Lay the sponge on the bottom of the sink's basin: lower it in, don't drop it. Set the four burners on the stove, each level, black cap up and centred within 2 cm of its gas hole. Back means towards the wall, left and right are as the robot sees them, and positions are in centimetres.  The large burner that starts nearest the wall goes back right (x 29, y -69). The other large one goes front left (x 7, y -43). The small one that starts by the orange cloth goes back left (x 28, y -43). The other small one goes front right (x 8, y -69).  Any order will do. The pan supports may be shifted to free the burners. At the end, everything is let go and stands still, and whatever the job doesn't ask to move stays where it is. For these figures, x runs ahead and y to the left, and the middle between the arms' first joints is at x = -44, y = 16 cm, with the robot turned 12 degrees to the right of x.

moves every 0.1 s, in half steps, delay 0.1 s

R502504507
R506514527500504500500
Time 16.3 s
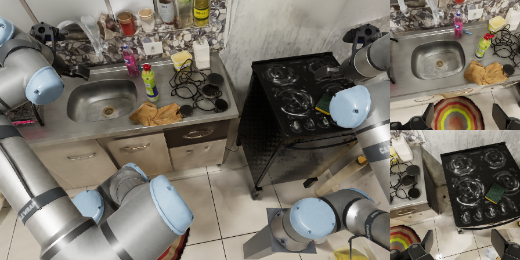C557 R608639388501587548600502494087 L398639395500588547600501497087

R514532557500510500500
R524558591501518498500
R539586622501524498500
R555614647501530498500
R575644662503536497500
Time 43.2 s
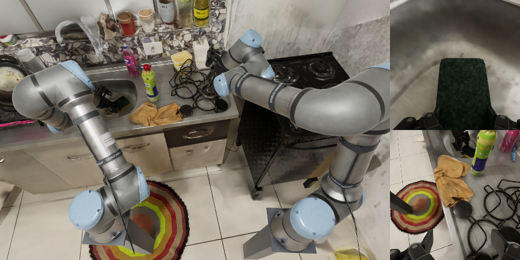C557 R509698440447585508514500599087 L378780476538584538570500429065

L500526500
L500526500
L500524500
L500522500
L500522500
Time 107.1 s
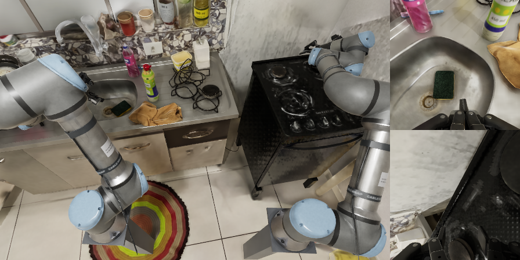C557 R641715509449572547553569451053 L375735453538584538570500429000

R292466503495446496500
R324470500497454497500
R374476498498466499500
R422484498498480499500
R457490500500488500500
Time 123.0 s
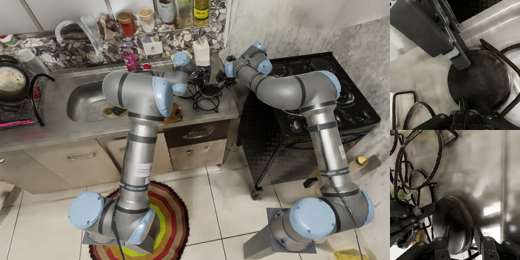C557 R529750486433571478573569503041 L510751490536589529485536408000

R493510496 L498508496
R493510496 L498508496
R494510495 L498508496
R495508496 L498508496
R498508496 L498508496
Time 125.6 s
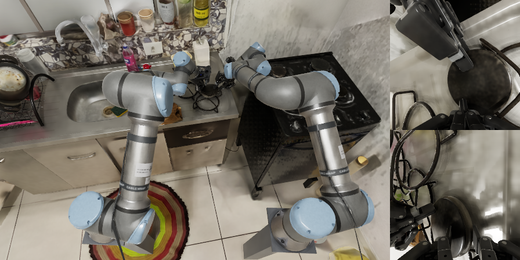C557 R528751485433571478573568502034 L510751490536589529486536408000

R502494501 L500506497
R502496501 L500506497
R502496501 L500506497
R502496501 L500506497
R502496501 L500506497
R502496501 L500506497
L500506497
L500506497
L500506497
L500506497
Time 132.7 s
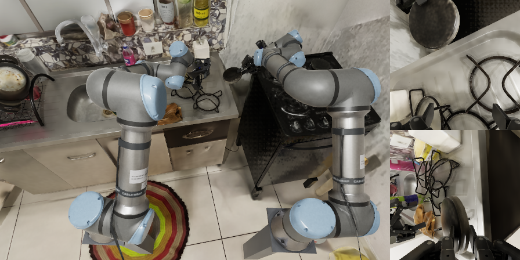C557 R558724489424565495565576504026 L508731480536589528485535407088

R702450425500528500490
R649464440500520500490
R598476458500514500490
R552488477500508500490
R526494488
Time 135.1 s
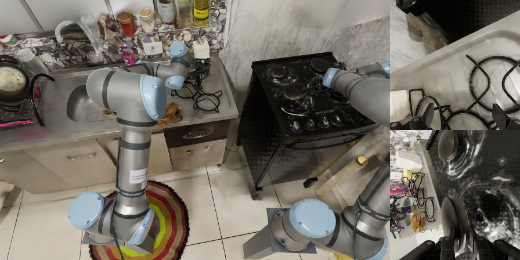C557 R632714446429565526562576478025 L508731480536589528485535407088

R508500491
R504500495
hold
hold
hold
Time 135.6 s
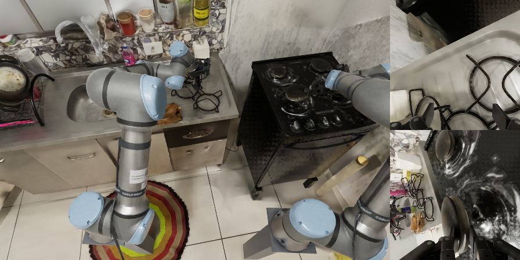C557 R633714444429565527561576477025 L508731480536589528485535407088

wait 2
R499510502
R499518502
R499528502
R498538499
R498542499
R498542499
R498542499
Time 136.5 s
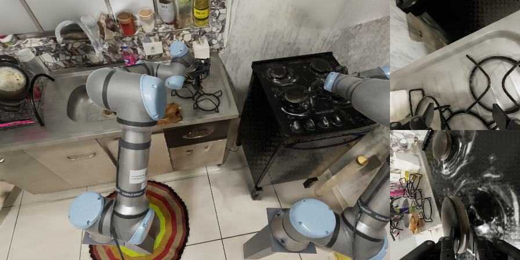C557 R633718444429565527561576477025 L508731480536589528485535407088

R498540499
R498538499
R498538499
R500536500
R500536500
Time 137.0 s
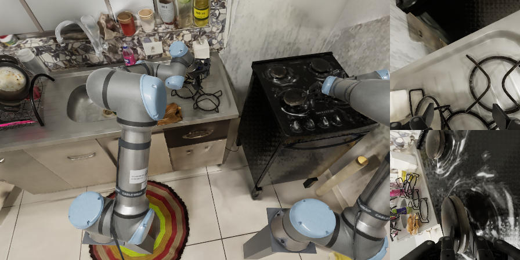C557 R633723444429565527561576477025 L508731480536589528485535407088

R500536500
R498536499
R500534497
R498526496
R500518497497498500514
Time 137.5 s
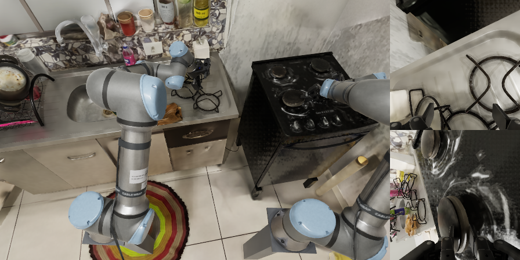C557 R633726445429565527561576477026 L508731480536589528485535407088

R501514496497498500512
R504508495497498500512
R508502494498500499512
R512494492500500500509
R517488493
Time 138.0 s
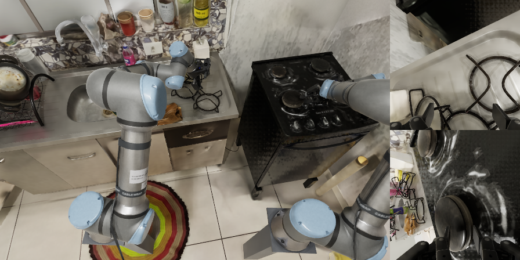C557 R634728444429566526561576477038 L508731480536589528485535407088

R524480491
R528474490
R526466491
R522460493
R515468495
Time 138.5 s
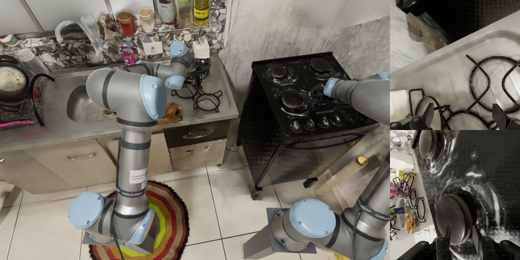C557 R637725443429565527561576477038 L508731480536589528485535407088

R511466496500500500540
R508464497500500500540
R507470498500500500540
R504478498500500500540
R503486500500500500537
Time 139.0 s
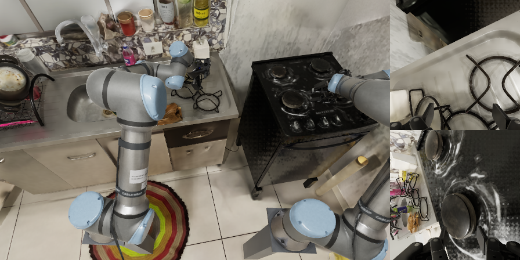C557 R639720442429565527561576477057 L508731480536589528485535407088

R501492498500500500523
R501496498500500500510
R500498500500500500509
hold
hold
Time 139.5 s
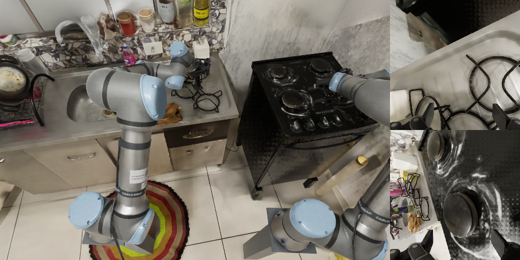C557 R639719442429565527561576477087 L508731480536589528485535407088

hold
R504484498
R516444490
R528392480
R538348466
R540326458
R531344458
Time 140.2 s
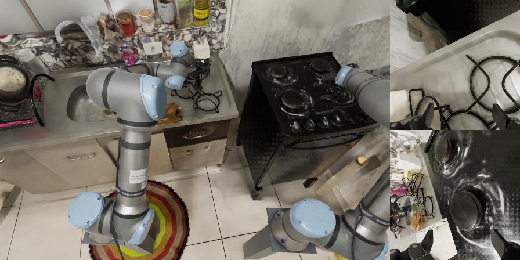C557 R642708440429565527561576477087 L508731480536589528485535407088

R521388468
R511430478
R506464487
R504484493
R503494497
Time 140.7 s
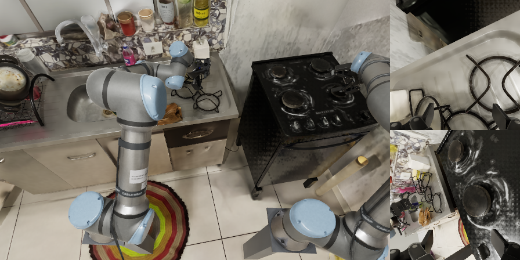C557 R645692436429565527561576477087 L508731480536589528485535407088

hold
hold
hold
hold
hold
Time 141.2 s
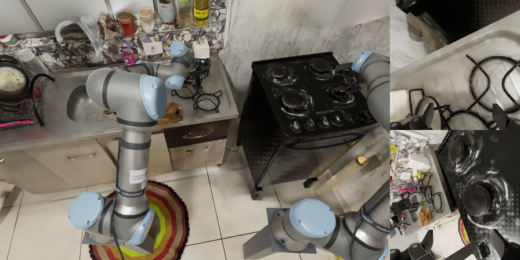C557 R645691435429565527561576477087 L508731480536589528485535407088

hold
hold
hold
hold
hold
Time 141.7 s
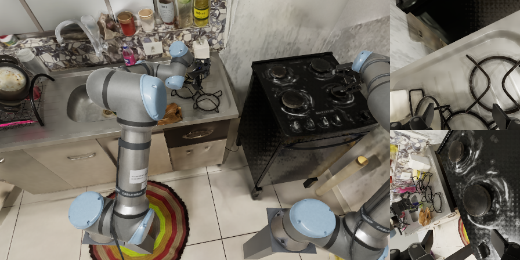C557 R645691436429565527561576477087 L508731480536589528485535407088

hold
hold
hold
hold
hold
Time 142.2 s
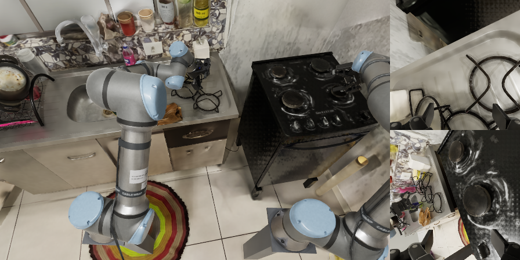C557 R645691436429565527561576477087 L508731480536589528485535407088

done
